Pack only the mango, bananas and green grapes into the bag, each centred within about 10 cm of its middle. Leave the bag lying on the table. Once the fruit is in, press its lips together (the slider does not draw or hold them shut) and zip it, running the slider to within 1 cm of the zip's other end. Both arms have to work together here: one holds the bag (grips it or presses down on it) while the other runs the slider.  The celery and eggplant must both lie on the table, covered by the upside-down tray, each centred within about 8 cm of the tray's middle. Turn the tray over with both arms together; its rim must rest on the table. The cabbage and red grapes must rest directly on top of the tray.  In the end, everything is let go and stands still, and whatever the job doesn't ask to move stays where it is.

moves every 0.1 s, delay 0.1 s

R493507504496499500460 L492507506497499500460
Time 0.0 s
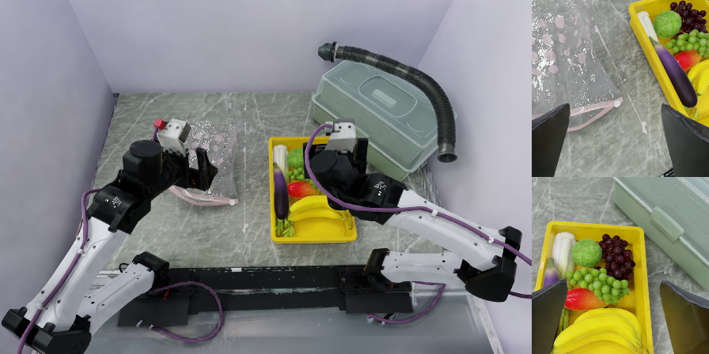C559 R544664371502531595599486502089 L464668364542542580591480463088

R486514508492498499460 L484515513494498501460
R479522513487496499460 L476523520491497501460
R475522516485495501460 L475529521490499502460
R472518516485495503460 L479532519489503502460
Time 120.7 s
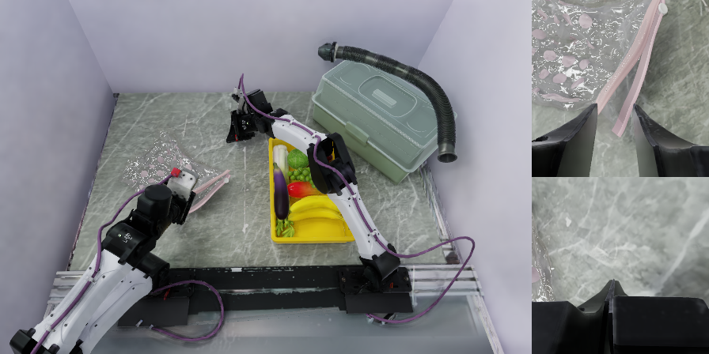C559 R472726423428563529566551555000 L447703356520552583588528461035

R521432492525496496500 L511500509513511514500
R521438488527496495500 L508501509512509512500
R523454482526496492500 L505502510511508511500
R522471481522497491500 L503501510510506509500
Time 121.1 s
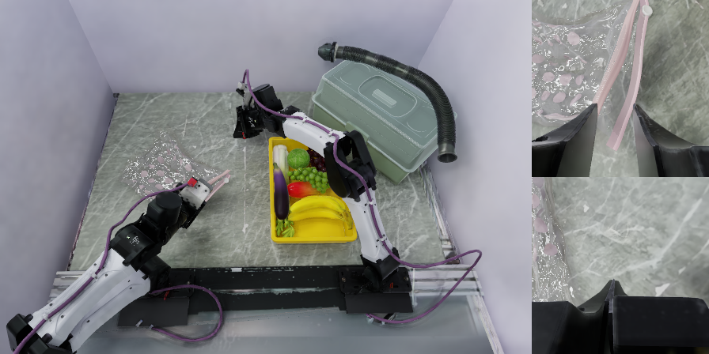C559 R479708418429558539566536566000 L451706357525549583579540453035

R521480478521497490500 L500503511508504506500
R522483476522497489500 L497507512507502504500
R522485477521497490500 L496509512505501502500
R517484474521498492500 L495511512505501502500
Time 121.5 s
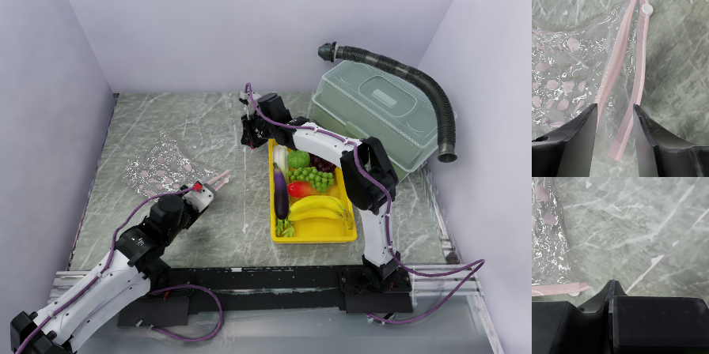C559 R486706407432559544565520574000 L450710359524548585576545453035

R512483473521499495500 L496509512505502501500
R511487472519500496500 L497509511504503501500
R504492471516502499500 L497509511504503501500
R500492476514504502500 L499507510504503501500
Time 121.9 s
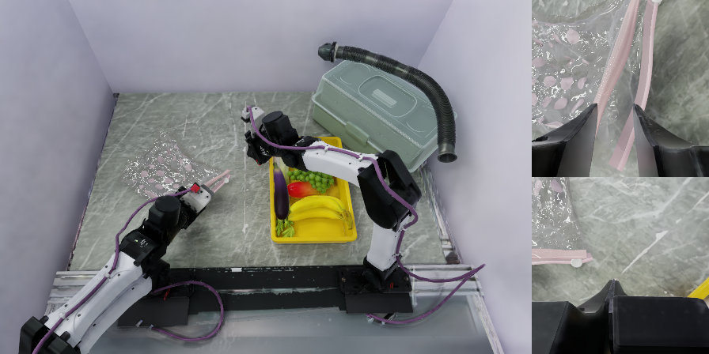C559 R489704396433556549563508577000 L448714361523547585576546454035

R497495480512505503500 L501506509504503501500
R497496484510505504500 L501504508504503501500
R497493490508506504500 L501501508504503500500
R498492494507506505500 L501498506504502500500
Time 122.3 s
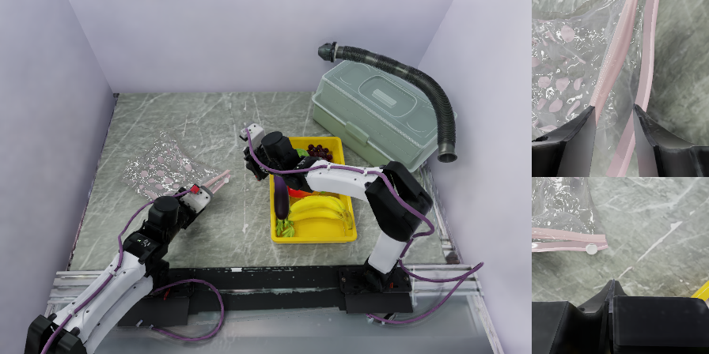C559 R489706386432550554563501578000 L447718362524547585576546453035

R498491496506506505500 L502496505503502501500
R499492496505505504500 L503496504503502501500
R499494497504505503500 L502497503502502501500
R499494497503505503500 L502496503503502501500
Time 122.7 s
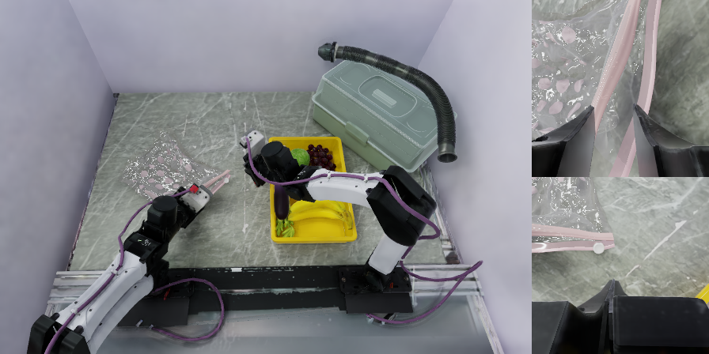C559 R488706383432547557564500577000 L447718363524546585576546454035

R500495497503505503500 L501497502
R500496496503504503500 L500498502
R501496499502504502500 L500500501501500501464
R501495502502503502500 L500500500500500500464
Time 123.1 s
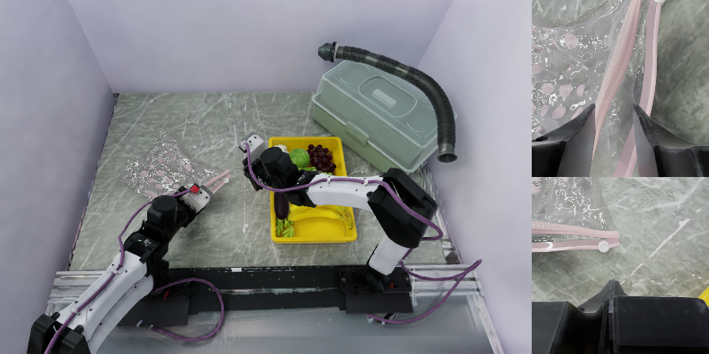C559 R488706380432545558565500576000 L447717364525544586575548453024

R501494504502503502500 L499501500499499500477
R501494504502503502500 L498501499
R502495504502503501500 L499501499
R502495504502503501500
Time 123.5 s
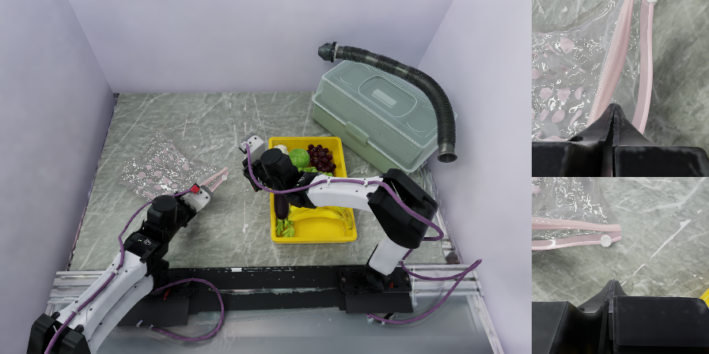C559 R488706380432544559565500576000 L447717364526544586575548453002

R502496503501503501500
R501498502
hold
hold
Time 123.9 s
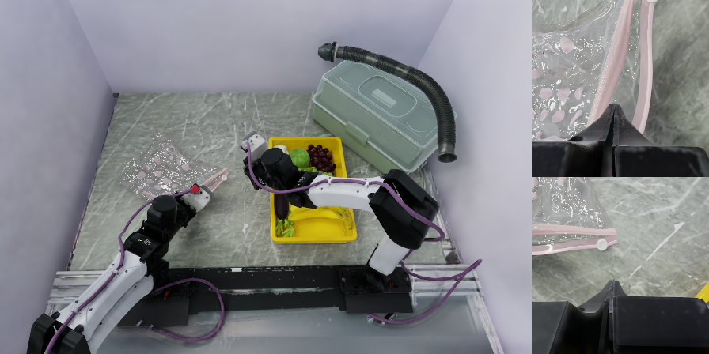C559 R488704381433543561568500574000 L447717364526545586574548453002

hold
hold
hold
L500498501
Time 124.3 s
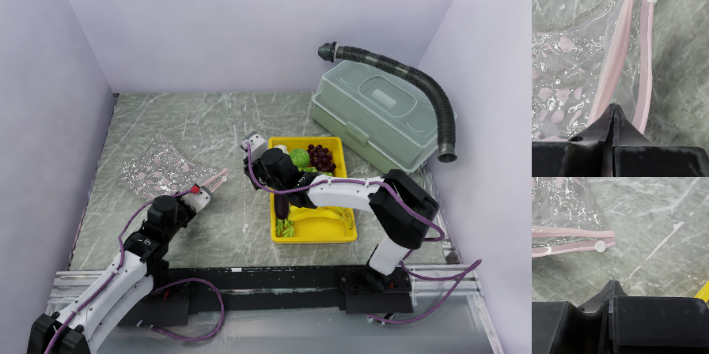C559 R488704381433543561568500574000 L447718363525545585574547453002

hold
hold
L500498501
L500498501
L500498501
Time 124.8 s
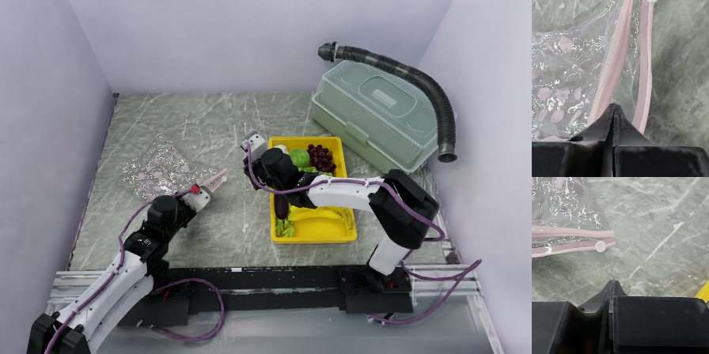C559 R488704381433543561568500574000 L447718363525546585575547453002

L500498501
L500498501
L500498501
L501498501
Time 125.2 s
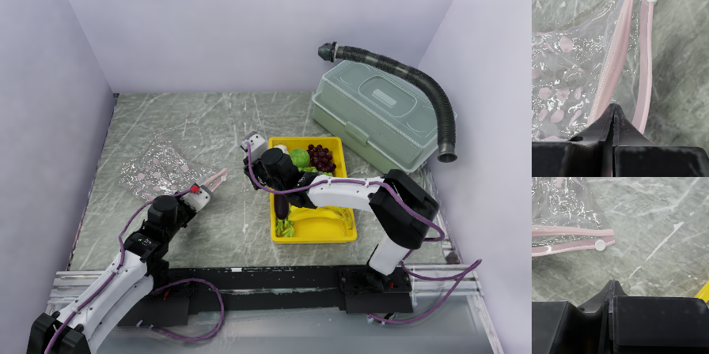C559 R488704381433543561568500574000 L447718363524546586575547454002

L501498501
L501498500
L501498501
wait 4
L499499502501505500499
L497499503501509500499
L495499506501516500499
L497499507501522501499
R491508493502502501500 L503499507501529500499
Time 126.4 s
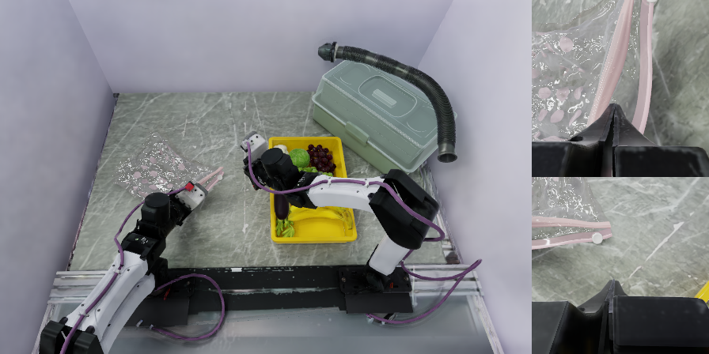C559 R488704381433543561568500574000 L441718365526546585574546452002

R483516486504505503500 L509498506502533500499
R474525481506508505500 L514498503503531500499
R472529483507511506500 L517498499504528499499
R476523491508513507500 L518498495503523499499
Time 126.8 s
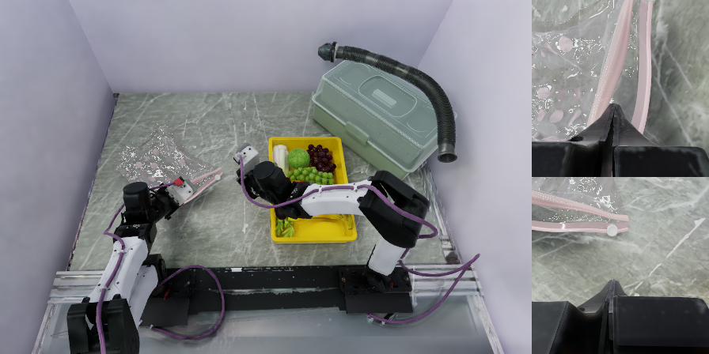C559 R481713372433541562567498574000 L439718369541548578564546438002

R479515501508514509500 L516500493502517499499
R481511507509513510500 L511499494502512499499
R482512513508511509500 L510501494501509499499
R480514515507509508500 L508502494499507498499
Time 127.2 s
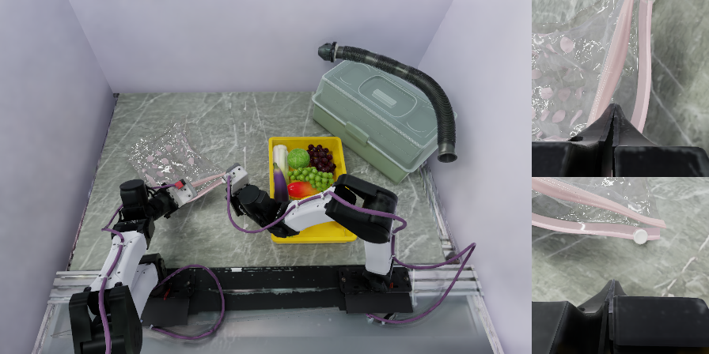C559 R475723369436536568572497569000 L441717369549546574557548433002

R477509519507507509500 L507503494499505498499
R472501523507506510500 L506503495498504498499
R471493526507505510500 L504502496
R472490529506504509500 L502503497
